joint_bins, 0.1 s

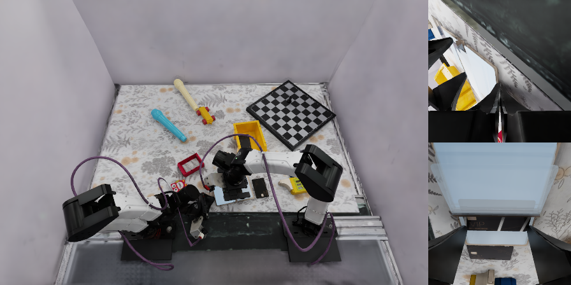R joints 59 103 64 -45 -6 -42, 161 -45 20, -4 13 -99, 98 20 -2, 84. L joints -65 65 4 17 13 102, 111 63 11, 11 -73 -67, -9 66 -74, 0. Camera -195 54 953, 53 0 -85, -1 -100 -1

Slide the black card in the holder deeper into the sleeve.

128 128 128 128 128 128 220 128 128 128 128 128 128 0
